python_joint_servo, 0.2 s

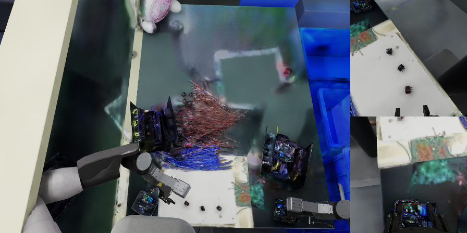R joints 51 95 -103 -81 31 -35 48, 208 -437 34, 8 56 -82, 99 -14 1, 44. L joints -56 39 86 -106 -15 24 -58, 245 -31 83, -28 -49 -82, -86 51 -1, 44. Camera 77 -15 1195, 40 -1 -92, 2 -100 2
right.servo_j([0.893, 1.659, -1.801, -1.415, 0.547, -0.604, 0.846])
right.gripper.move(0.044)
left.servo_j([-0.974, 0.677, 1.509, -1.858, -0.255, 0.425, -1.012])
left.gripper.move(0.044)

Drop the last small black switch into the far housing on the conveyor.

right.gripper.move(0.000)
left.servo_j([-0.968, 0.652, 1.509, -1.840, -0.259, 0.425, -1.007])
